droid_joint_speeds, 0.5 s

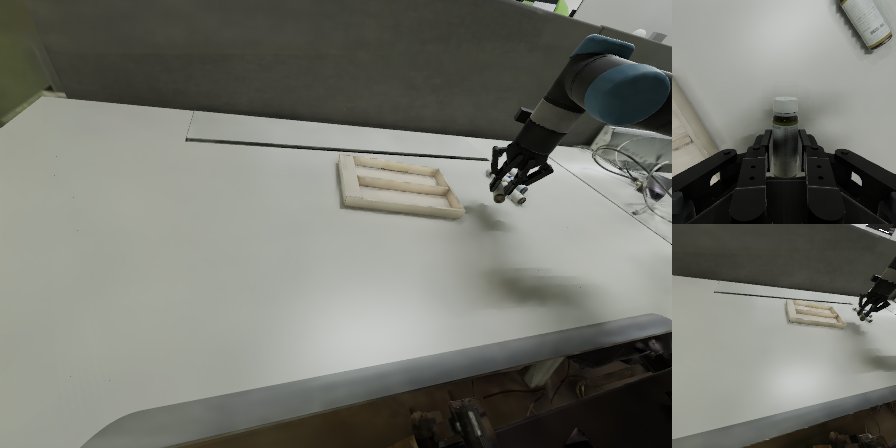R joints -209 -57 108 -140 -90 7, 572 -158 73, 0 0 -100, -58 -82 0, 22. Camera 164 428 371, 67 -31 -67, -24 -95 20

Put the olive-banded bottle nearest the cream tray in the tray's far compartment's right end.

[0.36, 0.16, -0.35, 0.17, 0.00, 1.73, 1.00]
